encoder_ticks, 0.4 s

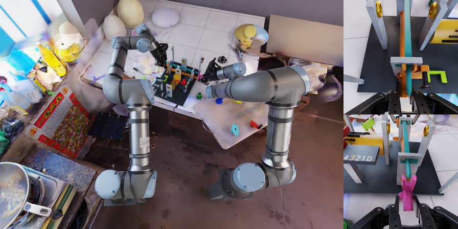R joints -82 -129 -107 -1 123 -46, 685 -195 46, 37 61 -70, 89 -46 7, 30. L joints -91 -154 -34 -94 64 119, 808 42 48, -21 -43 -88, -89 46 -1, 18. Camera -122 18 1068, 47 0 -89, -4 -100 -2
1120,578,835,2034,3453,1522,30,1010,297,1656,976,2781,3399,18

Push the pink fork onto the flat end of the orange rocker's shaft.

1126,575,840,2035,3449,1529,0,1010,297,1656,976,2781,3399,0
